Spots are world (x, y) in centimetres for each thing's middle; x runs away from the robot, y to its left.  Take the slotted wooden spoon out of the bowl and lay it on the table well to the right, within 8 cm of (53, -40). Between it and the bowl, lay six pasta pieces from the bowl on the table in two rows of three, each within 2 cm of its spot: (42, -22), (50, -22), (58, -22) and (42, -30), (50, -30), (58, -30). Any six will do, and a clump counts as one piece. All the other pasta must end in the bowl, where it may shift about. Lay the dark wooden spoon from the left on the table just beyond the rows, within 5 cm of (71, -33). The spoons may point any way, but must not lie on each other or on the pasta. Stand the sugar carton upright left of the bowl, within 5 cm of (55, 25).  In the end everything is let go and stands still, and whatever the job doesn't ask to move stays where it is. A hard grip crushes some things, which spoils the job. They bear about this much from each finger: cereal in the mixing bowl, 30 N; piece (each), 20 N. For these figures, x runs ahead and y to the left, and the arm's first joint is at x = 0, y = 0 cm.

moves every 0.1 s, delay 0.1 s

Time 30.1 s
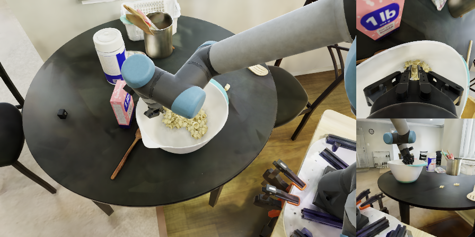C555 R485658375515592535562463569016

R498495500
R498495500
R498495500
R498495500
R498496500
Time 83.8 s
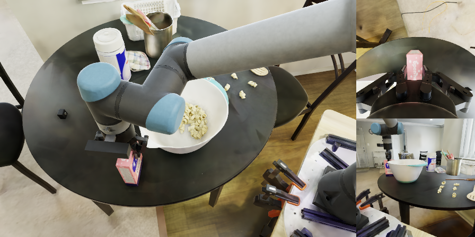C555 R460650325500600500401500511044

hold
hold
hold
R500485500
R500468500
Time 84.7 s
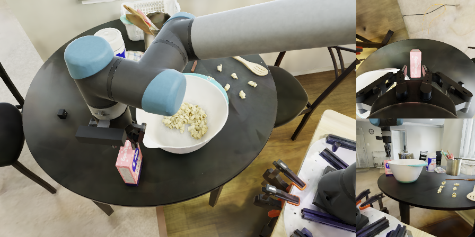C555 R461633325500600500401500511044

R499469500
R499485500
R499498500
hold
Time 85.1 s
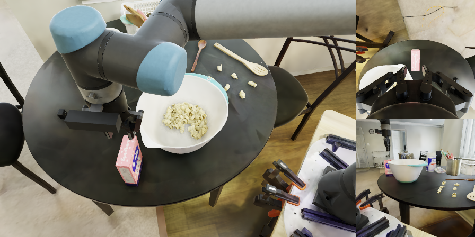C555 R461624325500600500401500511044

hold
hold
hold
hold
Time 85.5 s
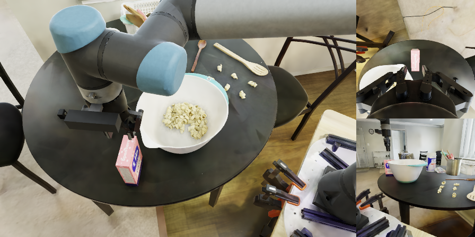C555 R461623325500600500401500511044

hold
hold
hold
hold
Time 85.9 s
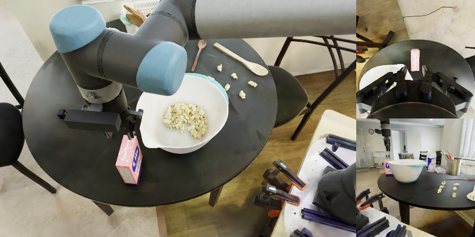C555 R461623326500600500401500511044

hold
hold
hold
hold
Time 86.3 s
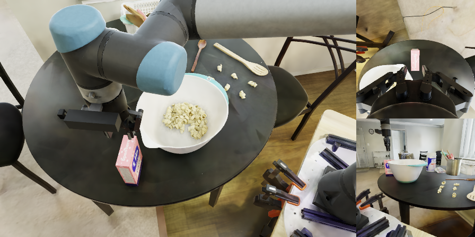C555 R461623326500600500401500511044

done
